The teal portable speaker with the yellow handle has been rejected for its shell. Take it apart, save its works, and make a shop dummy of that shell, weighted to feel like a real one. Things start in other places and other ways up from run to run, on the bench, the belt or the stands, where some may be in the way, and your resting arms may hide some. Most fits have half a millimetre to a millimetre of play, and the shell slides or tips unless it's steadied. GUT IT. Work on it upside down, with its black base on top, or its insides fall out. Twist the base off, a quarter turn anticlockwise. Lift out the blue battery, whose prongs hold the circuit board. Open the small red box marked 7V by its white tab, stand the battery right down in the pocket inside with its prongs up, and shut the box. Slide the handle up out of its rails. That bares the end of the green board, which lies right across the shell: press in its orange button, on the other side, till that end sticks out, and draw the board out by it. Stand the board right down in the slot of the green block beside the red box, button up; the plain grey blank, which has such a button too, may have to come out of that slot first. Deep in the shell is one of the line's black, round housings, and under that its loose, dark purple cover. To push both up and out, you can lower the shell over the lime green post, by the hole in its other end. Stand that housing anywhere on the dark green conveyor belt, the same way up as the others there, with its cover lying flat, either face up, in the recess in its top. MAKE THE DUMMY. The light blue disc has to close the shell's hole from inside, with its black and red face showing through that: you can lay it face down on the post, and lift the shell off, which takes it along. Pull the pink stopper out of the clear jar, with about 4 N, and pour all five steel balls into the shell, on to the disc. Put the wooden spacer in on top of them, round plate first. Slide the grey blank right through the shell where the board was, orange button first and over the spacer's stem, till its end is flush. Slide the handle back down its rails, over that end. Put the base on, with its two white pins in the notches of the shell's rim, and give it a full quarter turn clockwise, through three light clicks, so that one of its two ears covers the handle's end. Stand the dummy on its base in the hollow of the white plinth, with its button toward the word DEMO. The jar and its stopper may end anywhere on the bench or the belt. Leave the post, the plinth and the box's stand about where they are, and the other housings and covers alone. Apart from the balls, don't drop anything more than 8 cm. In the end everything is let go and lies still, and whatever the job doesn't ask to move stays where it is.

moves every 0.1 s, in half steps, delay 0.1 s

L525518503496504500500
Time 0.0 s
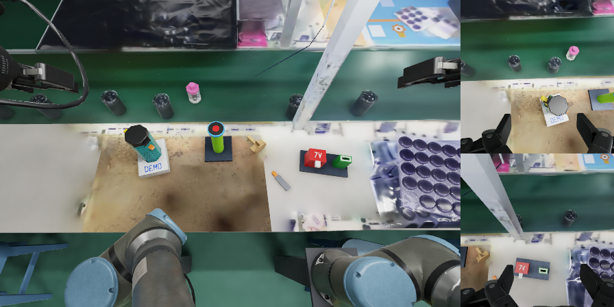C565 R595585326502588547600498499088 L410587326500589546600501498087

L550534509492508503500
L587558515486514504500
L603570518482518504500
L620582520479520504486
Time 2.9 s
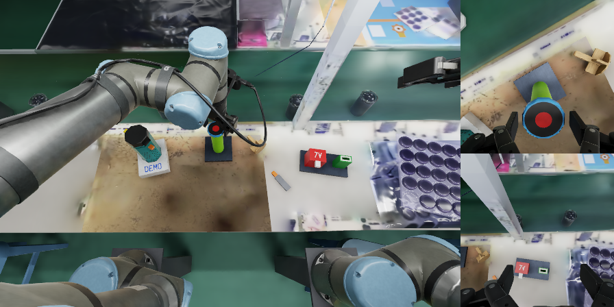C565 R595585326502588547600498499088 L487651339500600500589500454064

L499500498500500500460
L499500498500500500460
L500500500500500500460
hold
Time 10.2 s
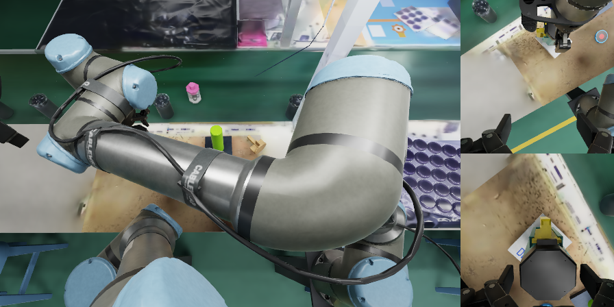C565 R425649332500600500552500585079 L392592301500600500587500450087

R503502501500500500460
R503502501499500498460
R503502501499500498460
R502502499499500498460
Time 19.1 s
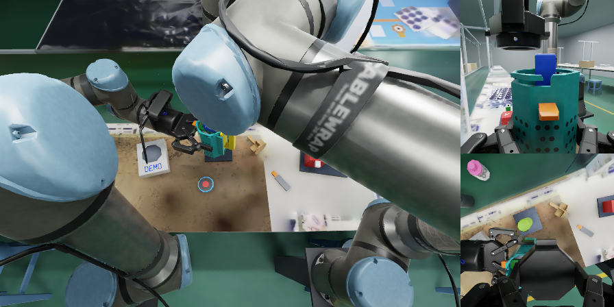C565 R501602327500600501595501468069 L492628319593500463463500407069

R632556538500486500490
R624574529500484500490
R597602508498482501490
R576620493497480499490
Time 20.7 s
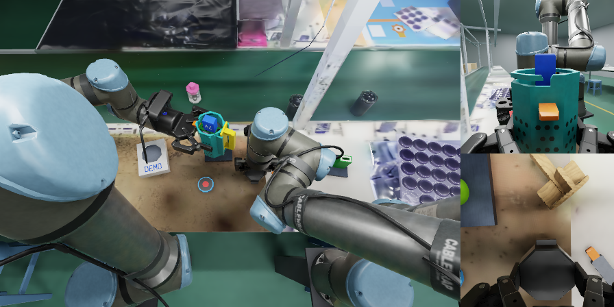C565 R519680312500600501600500500069 L492628319593500463463500407069

R501516497
R503510498
R502502499499498498519
R502502499499498498519
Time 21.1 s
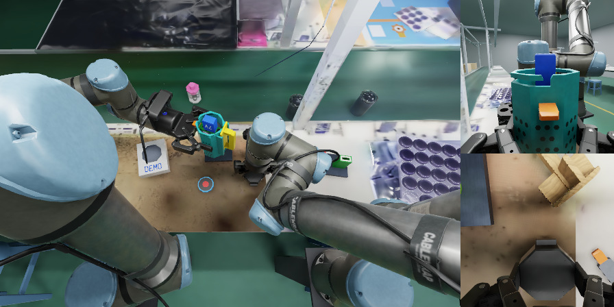C565 R519683312500600501600500500069 L492628319593500463463500407069

R502502499499500498519
R502502499500500500515
hold
hold
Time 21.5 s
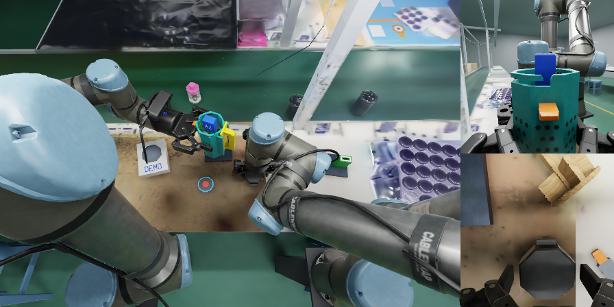C565 R519683311500600501600500500087 L492628319593500463463500407069

hold
hold
R500470500
R499440498
R504406507494502506500
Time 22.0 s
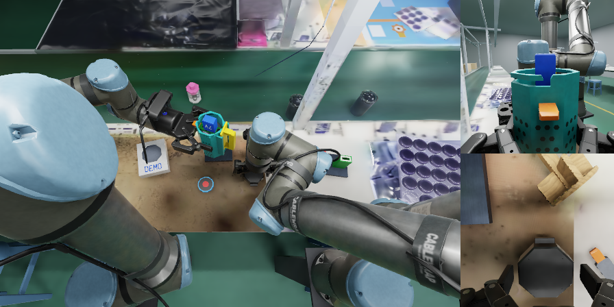C565 R520681311500600500600500500088 L492628319593500463463500407069

R510398513489502512500
R522378524481504523500
R527368528476506529500
R530358533471508532500
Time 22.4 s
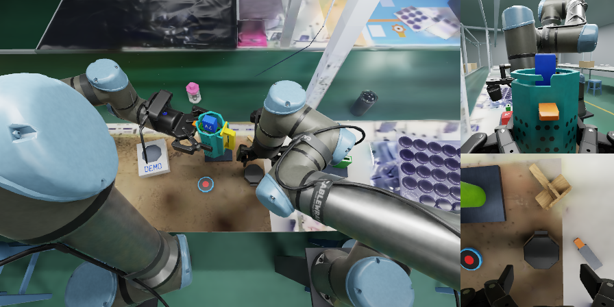C565 R522661314491599492600509498088 L492628319593500463463500407069

R526358534468508532500
R505356535465510527460
R484358536460512523460
R450368533457514510460
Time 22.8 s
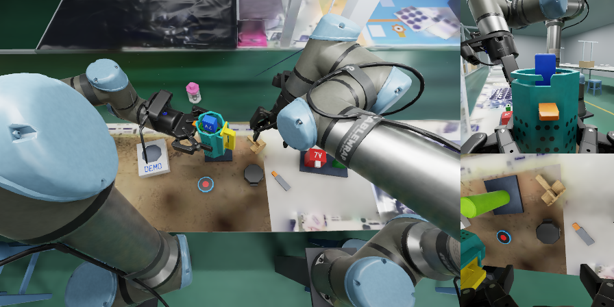C565 R525635320472592472596525488079 L492628319593500464464500407069

R428378533454514502475
R401398526454514491492
R387410523457514487500
R380432515461512482500
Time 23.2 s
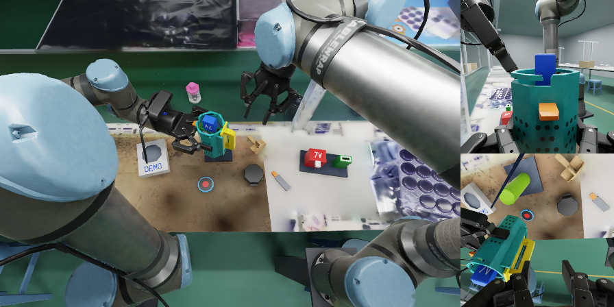C565 R512613325468581450594520473046 L492628319593500464464500407069

R384444513464512480500
R406464509472508482500
R429474507482506486500
R464490503491502494500
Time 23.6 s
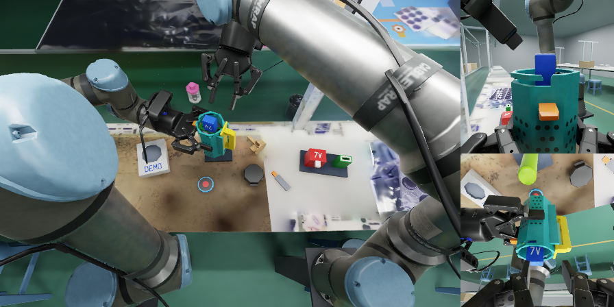C565 R492604327474572436593502464046 L492628319593500464464500407069

R484496501
hold
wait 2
R493516485
R488532470500498500500
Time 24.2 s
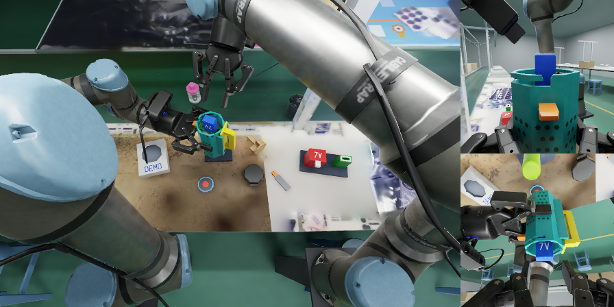C565 R489603328474571434593500463046 L492628319593500464464500407069

R485540460
R487534463
R492518479
R496506490
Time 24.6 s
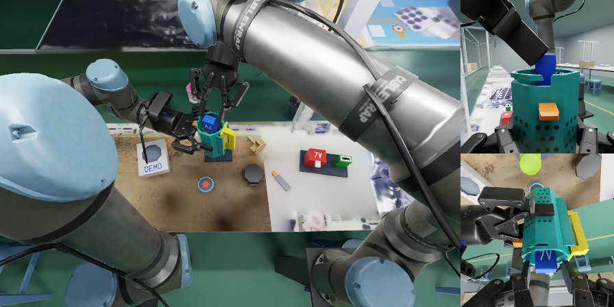C565 R487610322475571434593499464046 L492628319593500464464500407069

R500496500500500500460
R500498500500500500460
R500498500500500500460
R500498500501500502470
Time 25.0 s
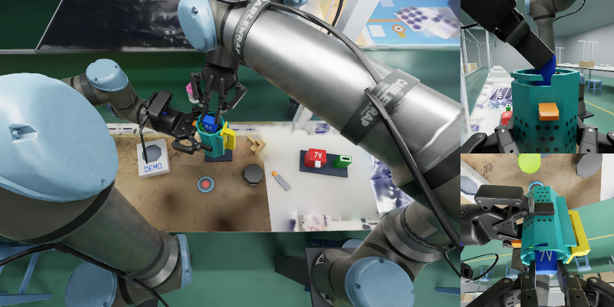C565 R487610321475571434593499464030 L492628319593500464464500407069

R500498500500500500470
R500498500500500500470
hold
hold
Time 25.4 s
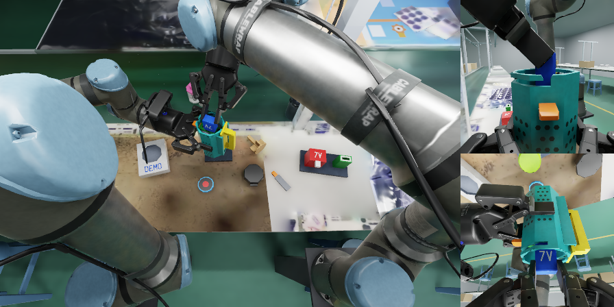C565 R487609321475571434593499464030 L492628319593500464464500407069

hold
R500484500
R500468500
R500452500
R500448500
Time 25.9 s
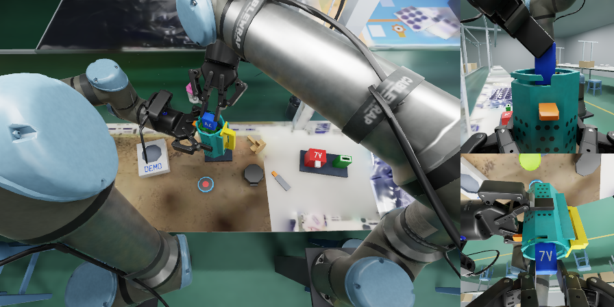C565 R487606321475571434593499464030 L492628319593500464464500407069

R519450500503504493490
R538454500509510488490
R584464502519524470490
R617472503528532457490
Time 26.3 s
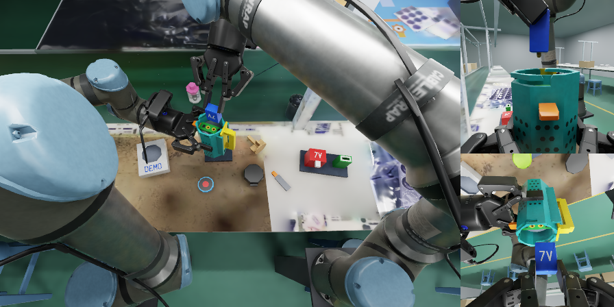C565 R489599321476573436592496462030 L492628319593500464464500407069

R648486503534542444490
R652496502534542441490
R655518503534544441490
R650536503532542442490
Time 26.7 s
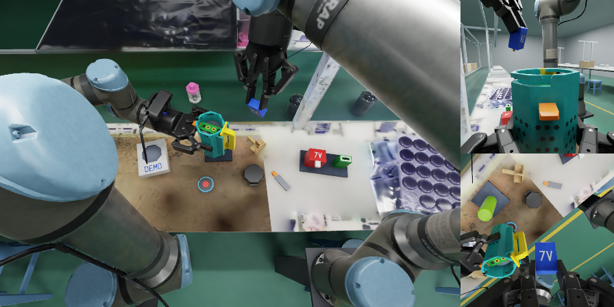C565 R517596322492591458574477436030 L492628319593500464464500407069

R645558502532540445490
R639570501531538448490
R632584501531536451490
R625590500529534452490
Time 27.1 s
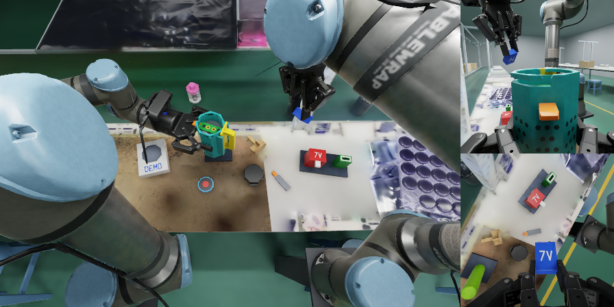C565 R540605322514596474548471418030 L492628319593500464464500407069

R616598501526532455490
R613602500525532456490
R609608501524530459490
R608610499524530459490
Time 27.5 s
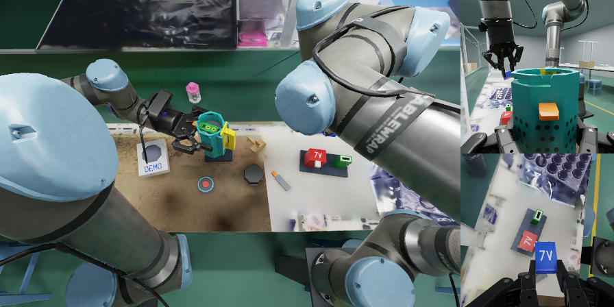C565 R565625322541590486518477404030 L492628319593500464464500407069

R603616500523528462490
R600616499523528462490
R592618500520526464490
R587616500519524467490
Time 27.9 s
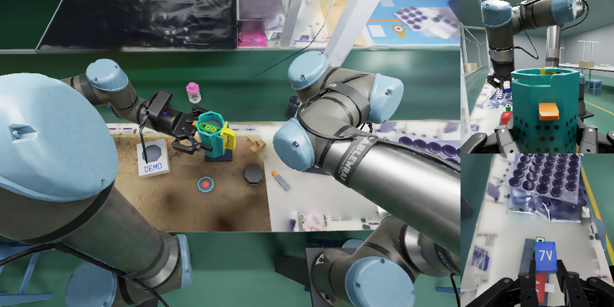C565 R584646322560579490496490401030 L492628319593500464464500407069

R564600500514518477490
R544582499509512485490
R518552498503506493490
R508534497
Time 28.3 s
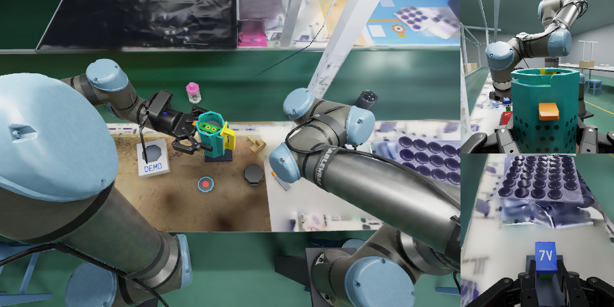C565 R594664323569571489485500401030 L492628319593500464464500407069

R500512500
R500506500
R500500500500500500516
R500500500500500500516
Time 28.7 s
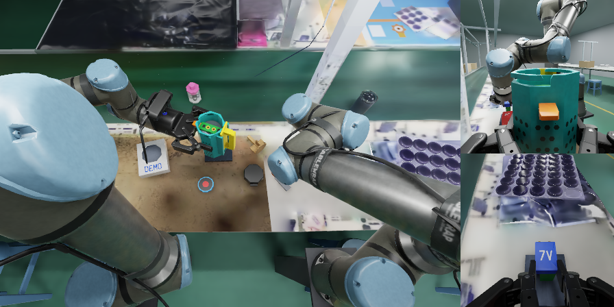C565 R595667322570571489484500401030 L492628319593500464464500407069

R500500500500500500516
R500500500500500500511
hold
hold
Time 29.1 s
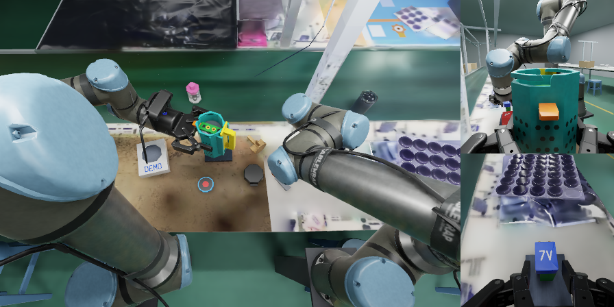C565 R595667322570571489484500401046 L492628319593500464464500407069

R487486501
R472472503
R460464504499488503500
R460466499496478505500
R462476488492452510500
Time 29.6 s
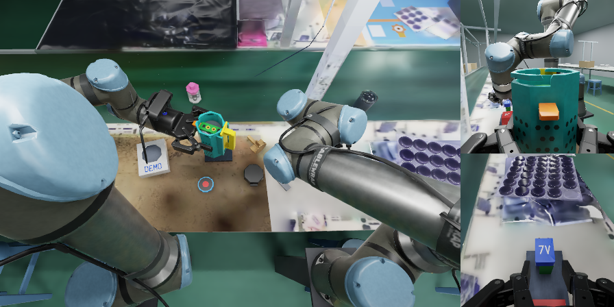C565 R590662323570571491488499401046 L492628319593500464464500407069

R463482478490434514500
R466492472488418519500
R467498469487414520500
R468508468486410518460
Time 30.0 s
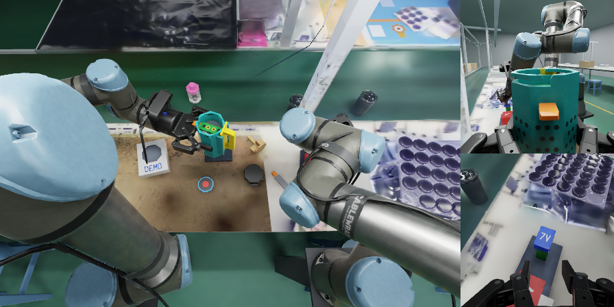C565 R584659320564576511523494403046 L492628319593500464464500407069

R467514466486408518460
R467522466487410520460
R466528464487410520471
R468536471488416519487
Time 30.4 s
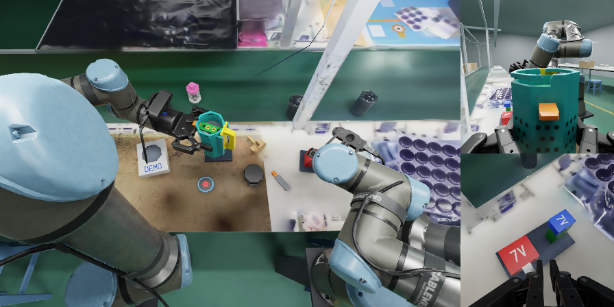C565 R578662313536586536578493438009 L492628319593500464464500407069

R470540474489420516495
R480544487491440512500
R487546498494458509500
R497546511498482504500
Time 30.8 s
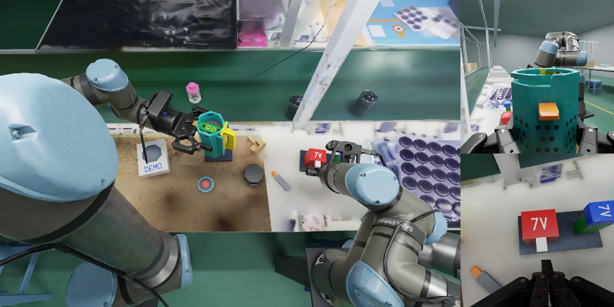C565 R573670309509591541598499479000 L492628319593500464464500407069

R503544517498494501500
R503526512
R503512505
hold
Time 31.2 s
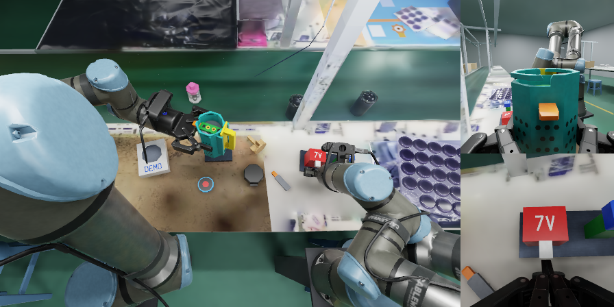C565 R573676311506591540599500484000 L492628319593500464464500407069

hold
R501488509500498500500
R502474518501498497500
R501460525
R502456522
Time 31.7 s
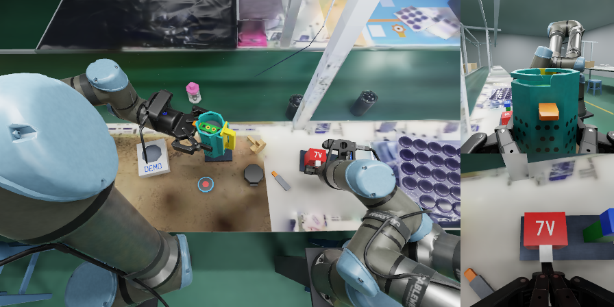C565 R573673313507591540599499485000 L492628319593500464464500407069

R503456524
R502458527
R504464533
R506466536
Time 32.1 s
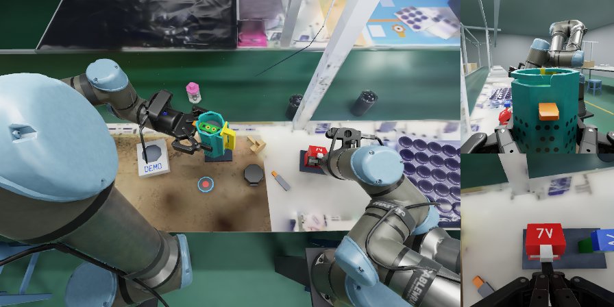C565 R574666318507591541599499485000 L492628319593500464464500407069

R507474542
R507478545
R506490548
R506496548
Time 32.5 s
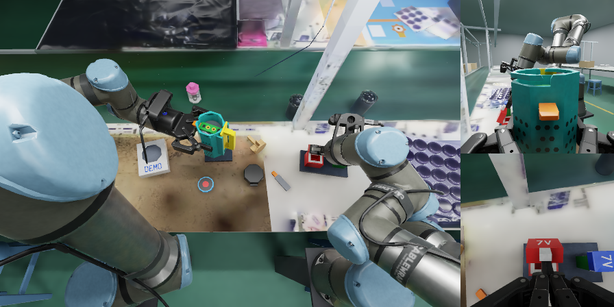C565 R575661325507591540599499485000 L492628319593500464464500407069

R507504545
R506508543
R502506527
R500502512
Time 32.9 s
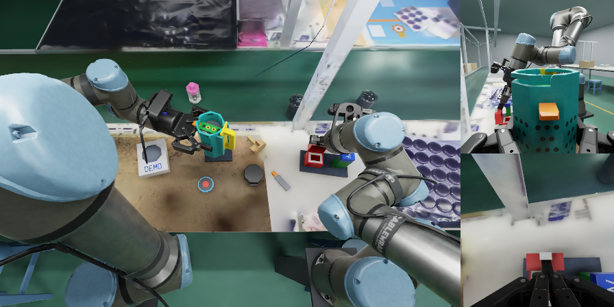C565 R576662333507591540599499485000 L492628319593500464464500407069

hold
hold
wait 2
R500484488498502504500
R501470476497506507500
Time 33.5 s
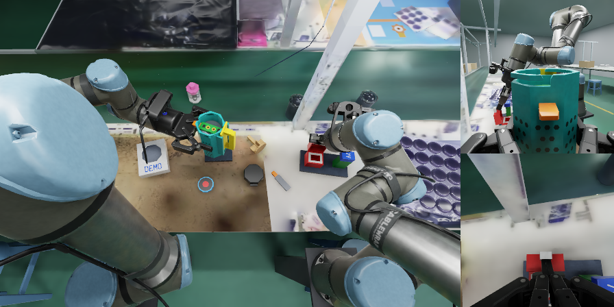C565 R576662334507591540599499485000 L492628319593500464464500407069

R514456470487520520500
R527452471478530533500
R543446478466544547500
R548446479462550552500
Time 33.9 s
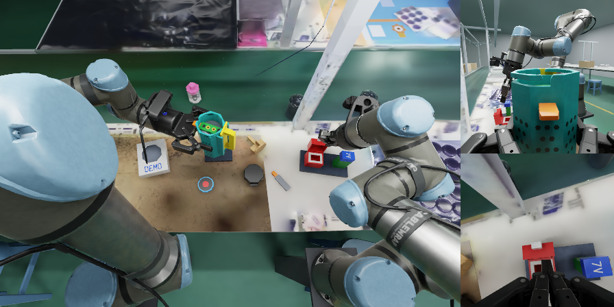C565 R579654328498595530595511471000 L492628319593500464464500407069

R553458483459556556500
R553470483459556556500
R553492486458556557540
R553504486458556557540
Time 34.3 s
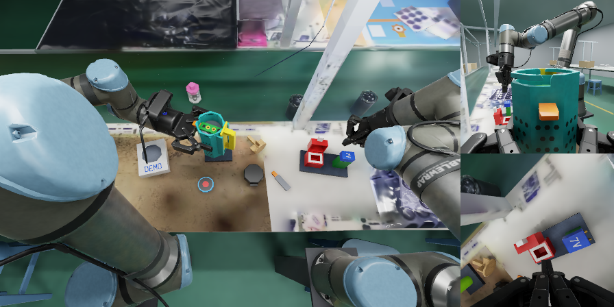C565 R588647325471595510572529436000 L492628319593500464464500407069

R553524486459556559540
R554530488460556558532
R555542490458556557519
R554546488458554557506
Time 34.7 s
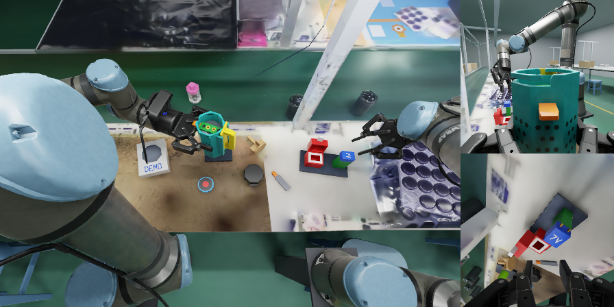C565 R597650323444583503538529412040 L492628319593500464464500407069

R550550490460552553500
R549550491465548550500
R538542493472538538500
R529534494478528530500
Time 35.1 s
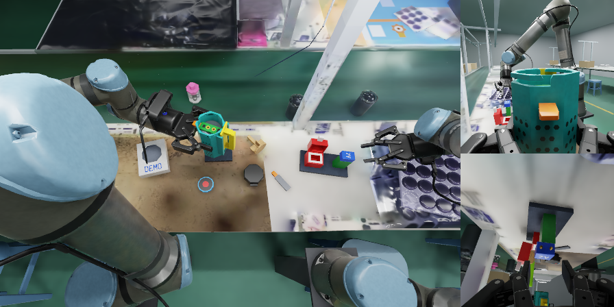C565 R607660321419557509495508400046 L492628319593500464464500407069

R512518497488514515500
R507508500494506506500
hold
hold
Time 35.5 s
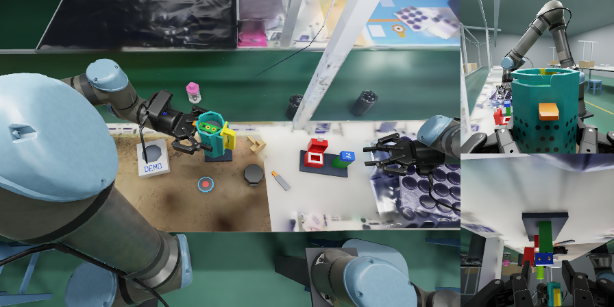C565 R609663320414550512486500401046 L492628319593500464464500407069

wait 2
R482512502
R465526505
R457530506
R461526505
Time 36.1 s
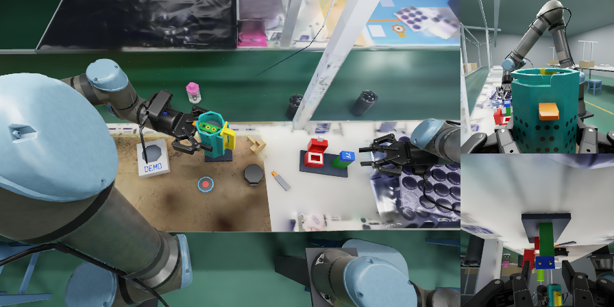C565 R606666321414550512486500401046 L492628319593500464464500407069

R476514503
R488506500
R499500498500500500460
R499500498500500500460
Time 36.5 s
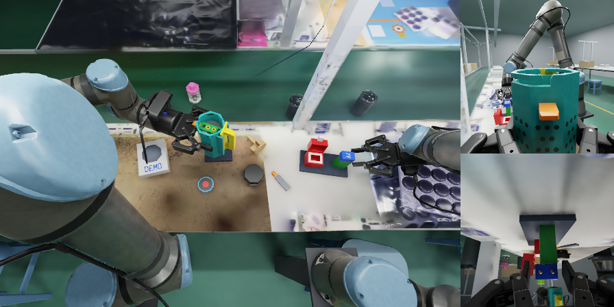C565 R602668321414550512486500401046 L492628319593500464464500407069

R500500500500500500460
R500500500501500502470
R500500500501500502471
R500500500500500500471
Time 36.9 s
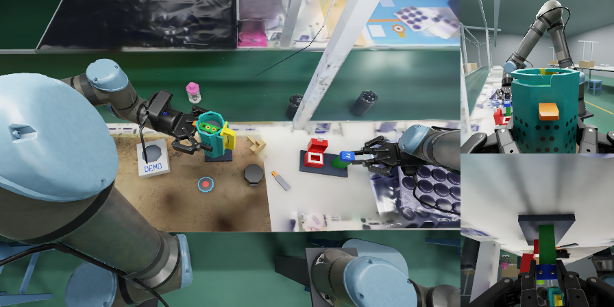C565 R602668321414550512486500401030 L492628319593500464464500407069

hold
hold
hold
hold
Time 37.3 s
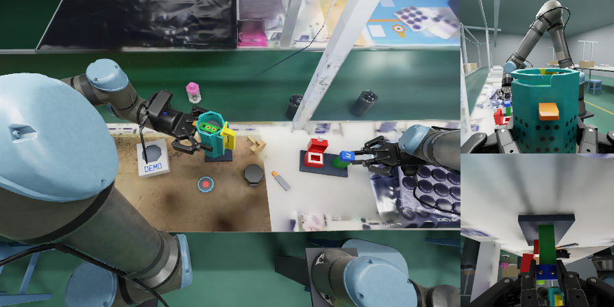C565 R602668321414550512486499401030 L492628319593500464464500407069

R498480501503498498490
R496462500504496495490
R487452501514484482490
R478458502523472469490
R464464503536458452490
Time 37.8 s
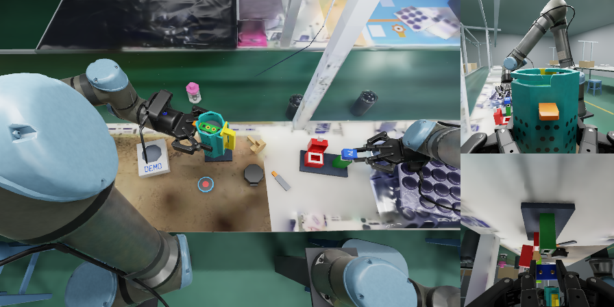C565 R601662322417555510492506401030 L492628319593500464464500407069

R459470502542450443490
R454476502546446438490
R457482503545446439490
R458486505545446439490
